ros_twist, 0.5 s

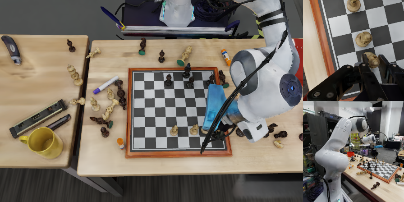R 661 46 78, -11 -32 -94, -97 24 3, 20. Camera 947 -159 844, -45 1 -89, 2 100 1

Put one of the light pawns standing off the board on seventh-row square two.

twist: {linear: {x: -0.001, y: 0.000, z: -0.010}, angular: {x: 0.00, y: 0.00, z: 0.00}}
gripper: {position: 0.000}
